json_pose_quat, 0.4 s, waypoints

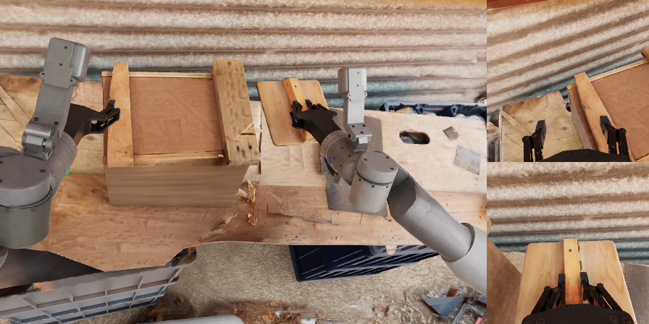R 562 -159 195, 84 10 -53, 13 -99 1, 19. L 501 245 272, 82 -20 -54, -23 -97 1, 72. Camera 144 201 871, 38 -29 -88, -10 -96 27
{"right": {"position": [0.562, -0.159, 0.195], "rotation": [0.028, -0.872, -0.057, -0.486], "gripper": 0.019}, "left": {"position": [0.501, 0.245, 0.272], "rotation": [0.061, 0.872, -0.100, 0.475], "gripper": 0.072}}

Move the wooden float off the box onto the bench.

{"right": {"position": [0.563, -0.160, 0.079], "rotation": [0.028, -0.872, -0.056, -0.485], "gripper": 0.000}, "left": {"position": [0.496, 0.121, 0.270], "rotation": [0.030, 0.878, -0.050, 0.476]}}
